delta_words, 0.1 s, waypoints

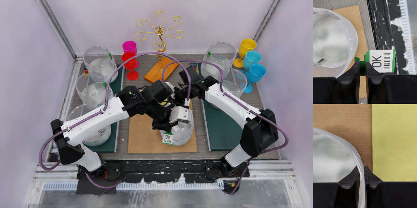R 55 795 440, -67 74 5, 1 -6 100, 8. L 36 707 287, 63 76 -17, -19 -6 -98, 8. Camera 955, -2 87 49, 100 2 0

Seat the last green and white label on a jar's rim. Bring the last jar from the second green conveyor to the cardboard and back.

R left 8 away 4 tipaway 2 ccw 1 tipleft 2 close 8 L right 14 down 8 away 17 tipaway 2 ccw 2 tipright 1 close 8
